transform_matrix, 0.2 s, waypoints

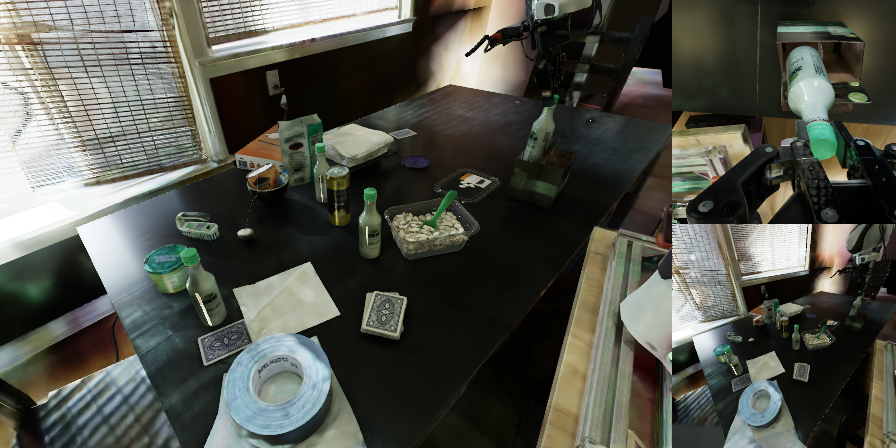R 286 -433 256, -28 3 -96, -9 -100 0, 26. Camera 186 503 520, 51 -63 -59, -80 -60 -5
matrix: 0.955 -0.091 -0.282 0.286 -0.087 -0.996 0.026 -0.433 -0.283 0.000 -0.959 0.256; gripper: 0.026

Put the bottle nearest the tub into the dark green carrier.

matrix: 0.953 -0.099 -0.286 0.289 -0.094 -0.995 0.033 -0.435 -0.288 -0.005 -0.958 0.221; gripper: 0.000
